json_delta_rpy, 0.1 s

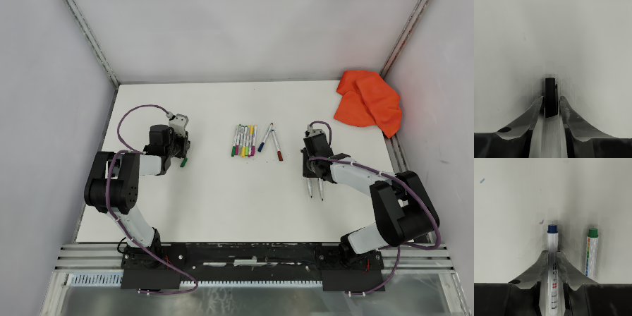R 300 -213 23, 56 2 -83, 1 -100 -1, 9. L 414 243 25, 78 -29 -55, -34 -94 0, 12. Camera -165 10 949, 49 3 -87, 1 -100 -3

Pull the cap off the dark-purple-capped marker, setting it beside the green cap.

{"right": {"rotation": {"roll": 0.0, "pitch": 0.2, "yaw": 0.0}, "grip": 0.00}, "left": {"position": {"x": -0.5, "y": -0.1, "z": 0.3}, "grip": 0.00}}
